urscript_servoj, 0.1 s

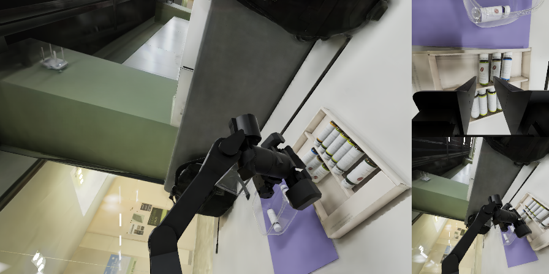R joints -15 148 123 -54 -15 -104, 529 -93 64, 24 20 -95, 97 -1 24, 31. Camera 195 -382 390, 78 61 -13, 5 -28 -96
servoj([-0.2542, 2.5890, 2.1450, -0.9380, -0.2563, -1.8120])
rq_move(163)

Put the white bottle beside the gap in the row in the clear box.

rq_move(159)
